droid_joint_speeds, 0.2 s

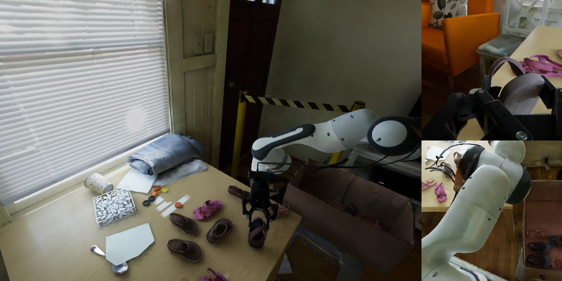R joints -8 79 26 -64 27 87 40, 485 295 111, -72 65 -24, 67 74 2, 59. Camera 176 702 754, 73 -45 -52, -51 -86 3

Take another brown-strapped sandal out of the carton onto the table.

[0.07, -0.04, -0.15, 0.06, -0.08, 0.21, -0.06, 0.78]
